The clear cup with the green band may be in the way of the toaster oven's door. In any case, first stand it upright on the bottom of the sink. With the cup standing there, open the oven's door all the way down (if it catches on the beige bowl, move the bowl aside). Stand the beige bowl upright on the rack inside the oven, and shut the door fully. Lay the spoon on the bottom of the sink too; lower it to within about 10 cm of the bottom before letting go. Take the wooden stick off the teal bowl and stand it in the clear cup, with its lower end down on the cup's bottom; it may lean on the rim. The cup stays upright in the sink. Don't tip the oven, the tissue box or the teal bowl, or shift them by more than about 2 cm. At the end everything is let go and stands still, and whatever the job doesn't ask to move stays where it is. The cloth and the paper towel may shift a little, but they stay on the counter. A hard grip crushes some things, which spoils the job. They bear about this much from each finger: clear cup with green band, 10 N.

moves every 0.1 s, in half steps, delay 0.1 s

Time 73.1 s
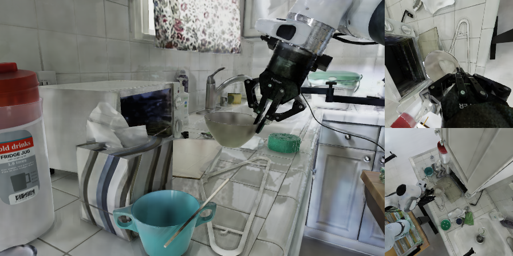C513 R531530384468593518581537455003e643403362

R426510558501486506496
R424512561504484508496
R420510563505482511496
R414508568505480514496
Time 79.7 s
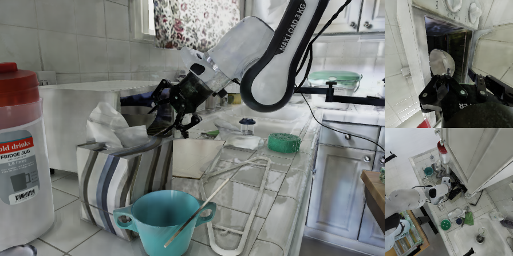C513 R475536415431569521566572479060e590422377

R539464491
R566458491500502497500
R588454494499504494500
R581464497497504493500
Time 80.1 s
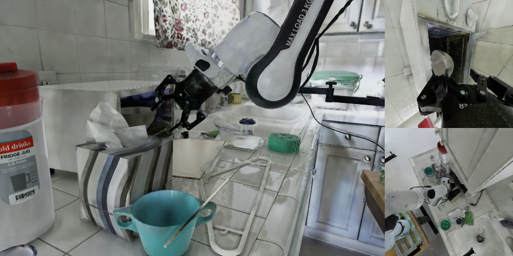C513 R479533415431569522566572478066e593420376

R587484509497506490500
R589504517497508488500
R592518527496510485500
R595526532496510485500
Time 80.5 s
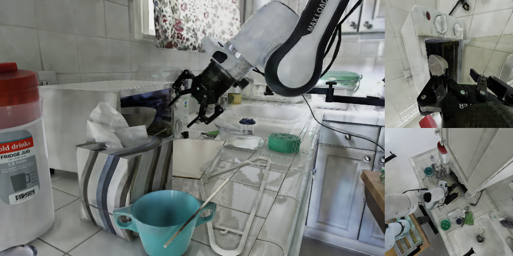C513 R493532418437574524569567473066e602414375

R595526536495510486500
R593524535495510486500
R592524537495510486500
R589526534495508484500
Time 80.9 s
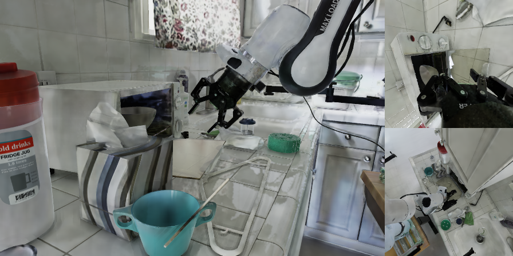C513 R505537422444579525571562467066e606412376

R583524533495508486500
R557534527497506490500
R534540522497502493500
R512544514
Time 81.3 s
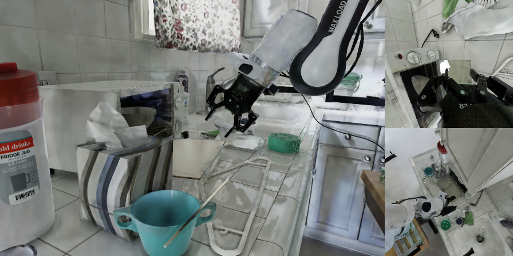C513 R516542427451583526573556461066e609411377

R499538512
R487538511
R479534509
R471530509
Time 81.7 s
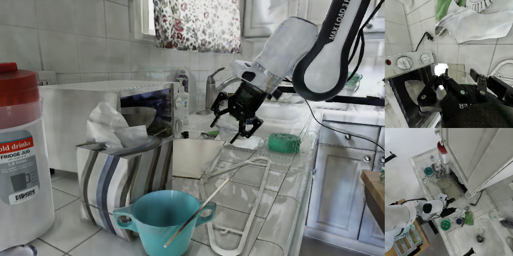C513 R520548428454585525575553460066e607412379

R469528509
R469528509
R469526509
R469526509
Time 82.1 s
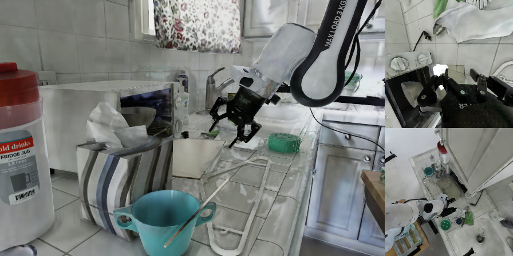C513 R519551429454585525575552460066e604414380

R471522509
R473516507
R475510507
R475506507
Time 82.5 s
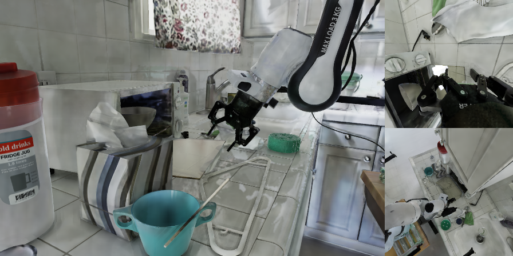C513 R518553429454585525575552460066e601415381

R478504506
R478504506
R482506504
R488506503
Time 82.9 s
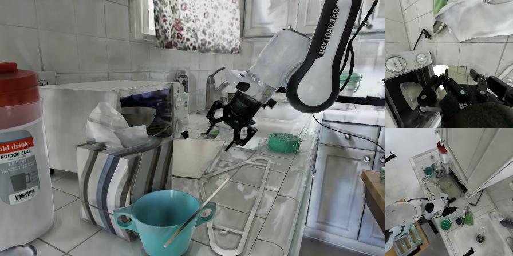C513 R516553429453584525575554461066e600416381

R493504503
hold
hold
R501496498
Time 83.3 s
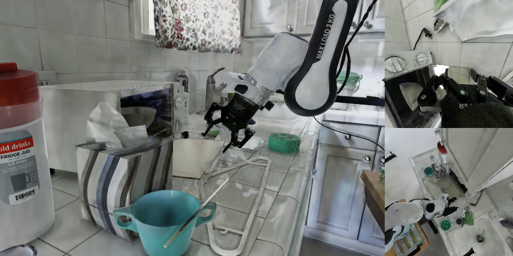C513 R515554430452584525575555462066e599417382

R503496500
R503496500
R503496500
R503496500
R503496500
R503496500
R503496500
R503496500
R501496498
R502498497
R504498498
R504500498
R504500498
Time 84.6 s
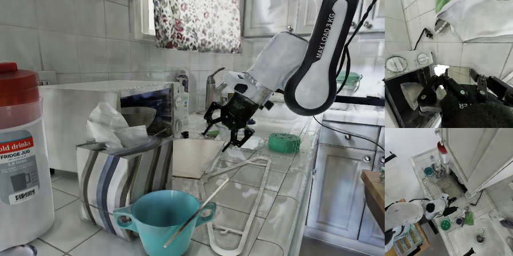C513 R514553430451584525574555462066e599417382

R504502498
R504502498
R504502498
hold
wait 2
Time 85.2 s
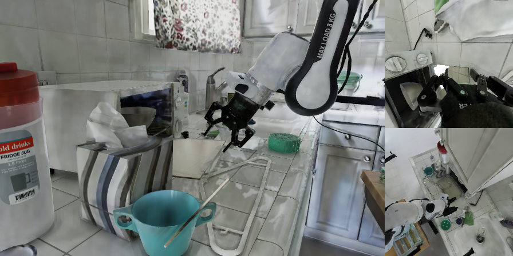C513 R515553430451584525574555462066e600416382

hold
R494482501
R490464503
R485444507
R480430508
R472414512
R462398515
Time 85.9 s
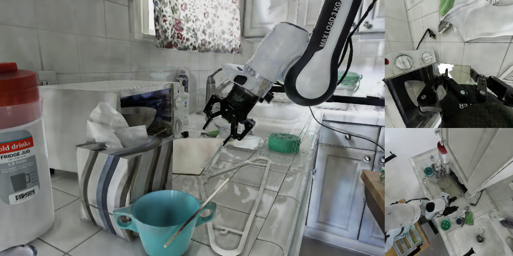C513 R514546430453585525575553462066e606413381

R446386520
R431378524
R417382529
R406390531504498505500
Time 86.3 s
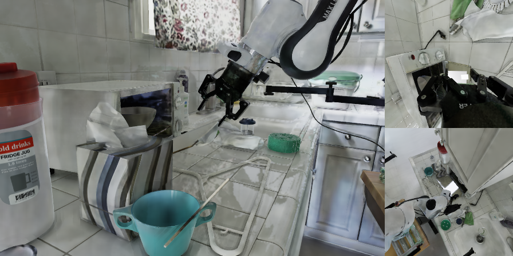C513 R508530432453584525575554462066e615409379

R398408532504496508500
R391420532503496512500
R392442530502496511500
R397460529502496511500
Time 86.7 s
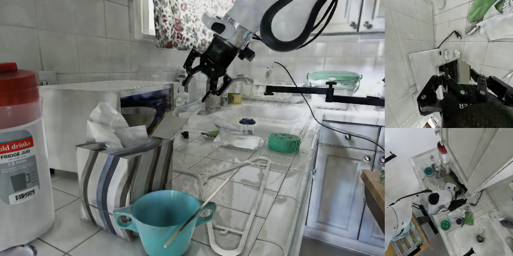C513 R496515436449581528573558464066e617408378

R416484523499496509500
R422496520500496507500
R427502519498496506500
R438506514499496504500
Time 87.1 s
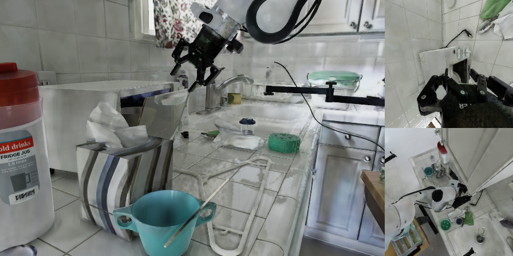C513 R488511438446579528571561465066e614409380

R439508515
R443510513499496504500
R449510512
R451512514
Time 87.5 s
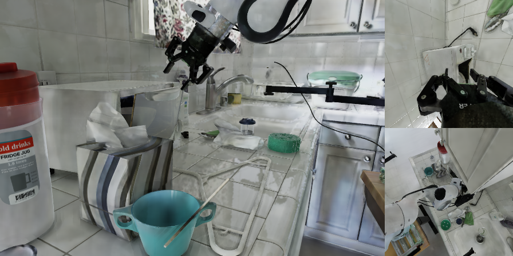C513 R483510440444578528570562466066e612411382

R452512512500496503500
R456512510
R459514510
R461514509
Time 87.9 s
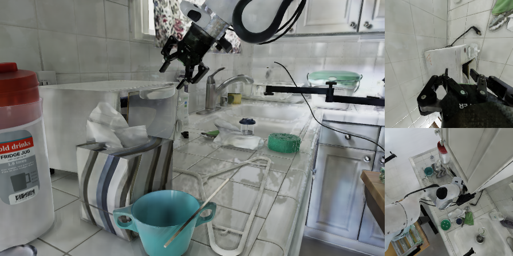C513 R481509440443578528570563466066e610412383

R463514510502498501500
R464516509
R466516510
R465516507
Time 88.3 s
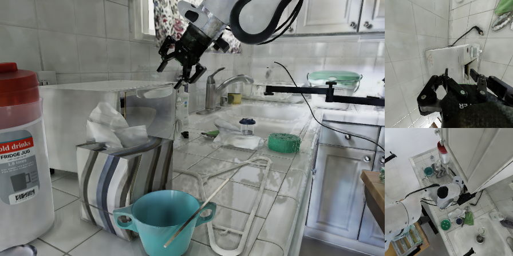C513 R479509441443577528570563467066e609412384

R468516507
R471516506
R474516506
R475516504
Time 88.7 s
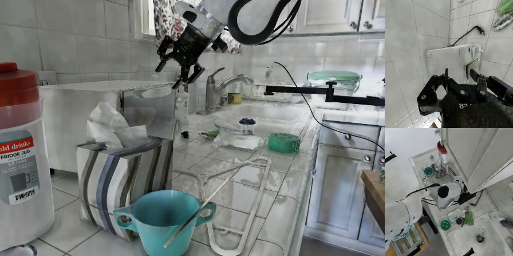C513 R478510441443577528570564468066e608413384

R478514504
R483510503
R490504503
R493500503
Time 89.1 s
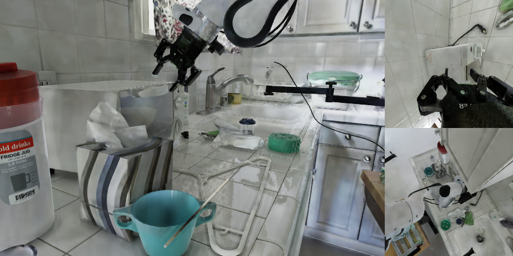C513 R476511442443578528570563467066e606414385

R493500503
R522498494
R548496485
R578500487498502499500
R606502490496506495500
R612498492497508493500
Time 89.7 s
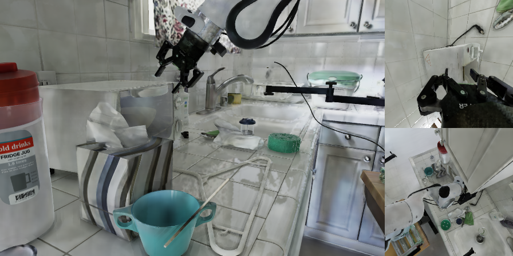C513 R480513442445579527571562465066e608413385

R616500503495510486500
R617506508494514481500
R622512516492516477500
R598508511494512481500
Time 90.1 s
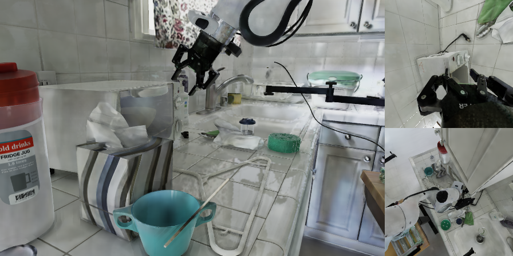C513 R493516445453583529573555459066e613410383

R598512514492514480500
R602516517491516479500
R610520522488520476500
R593512515491516481500
